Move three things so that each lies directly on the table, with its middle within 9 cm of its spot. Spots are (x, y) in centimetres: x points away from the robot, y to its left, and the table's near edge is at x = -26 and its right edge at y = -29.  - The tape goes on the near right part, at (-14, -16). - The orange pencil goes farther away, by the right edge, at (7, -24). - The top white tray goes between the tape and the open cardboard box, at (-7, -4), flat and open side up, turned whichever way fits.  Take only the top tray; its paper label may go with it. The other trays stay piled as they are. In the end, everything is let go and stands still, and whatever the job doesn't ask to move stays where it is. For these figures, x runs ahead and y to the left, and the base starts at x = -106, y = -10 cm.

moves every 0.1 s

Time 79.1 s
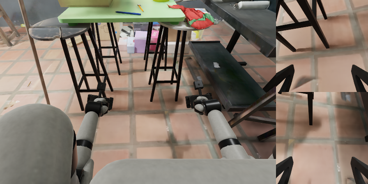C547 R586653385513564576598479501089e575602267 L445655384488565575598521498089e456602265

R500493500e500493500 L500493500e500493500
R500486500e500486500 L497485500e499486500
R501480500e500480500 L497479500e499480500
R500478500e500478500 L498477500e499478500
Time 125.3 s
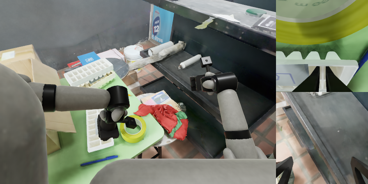C547 R581615381513564576598478501089e576602268 L467635312472595488529497404009e429540286

L495503506
L495500506502500502514
L494500505501499502508
L494500505501499502507
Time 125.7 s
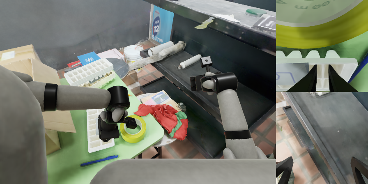C547 R581615381513564576598478501089e576602268 L467635312472595489529497404017e429540287

L494500505
L495500504
L497500503
L498500502
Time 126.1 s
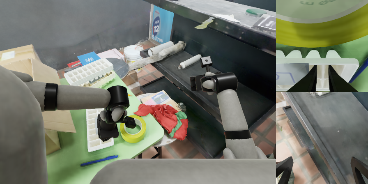C547 R581615381513564576598478501089e576602268 L466635313471595489530498405017e430539287

hold
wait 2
L500487500
L500475500
L502462500501500498500
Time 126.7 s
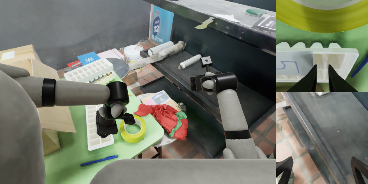C547 R581615381513564576598478501089e576602268 L465630315470595490530500405017e429535286

L507457497500501496500e499458492
L510460499503501488540e491451477
L514464504507501479540
L513466502508500475540
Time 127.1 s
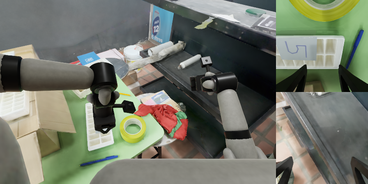C547 R581615381513564576598478501089e576602268 L469616316489599496530499405055e425519277

L512468498507500476540
L510474498506501482529
L509480499505501487514
L508489498503501492500
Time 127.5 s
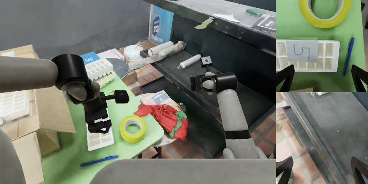C547 R581615381513564576598478501089e576602268 L470608317511599504531500405089e420512262

L508494497501502496500
L507496496
L508497496
L508496496
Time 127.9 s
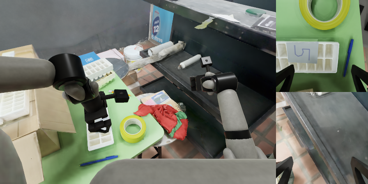C547 R581615381513564576598478501089e576602268 L471607317513599504531500405089e420511261

L508497496
L505497498
L502498499
L502498499
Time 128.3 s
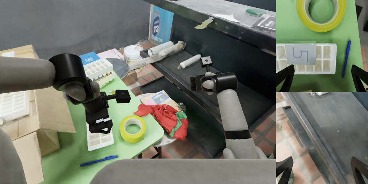C547 R581615381513564576598478501089e576602268 L472607316514599504530500404089e419511261

hold
hold
hold
hold
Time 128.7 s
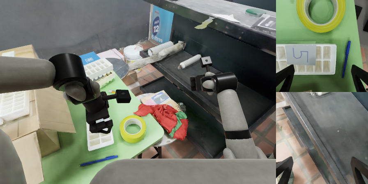C547 R581615381513564576598478501089e576602268 L473606316514599504529500404089e419511261

hold
hold
hold
hold
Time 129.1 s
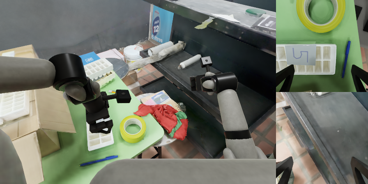C547 R581615381513564576598478501089e576602268 L473606316514599504529500404089e420511261

hold
hold
hold
hold
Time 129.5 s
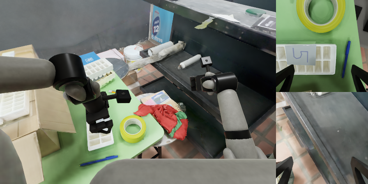C547 R581615381513564576598478501089e576602268 L473606316514599504529500404089e419511261

done
